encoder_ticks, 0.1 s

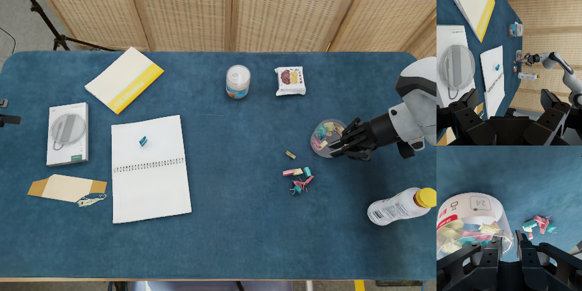R joints -20 36 0 -104 38 109 11, 550 -309 64, -15 67 -73, -97 5 25, 16. L joints 39 65 16 -55 -64 58 2, 551 536 158, 7 -96 -26, 2 -26 97, 85. Camera 234 -14 824, 37 3 -93, 7 -100 -1
1824,2461,2050,860,2475,3293,2174,16,2492,2790,2231,1426,1318,2709,2076,85

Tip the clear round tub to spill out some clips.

1824,2457,2049,860,2474,3288,2177,22,2492,2790,2231,1426,1318,2709,2076,85
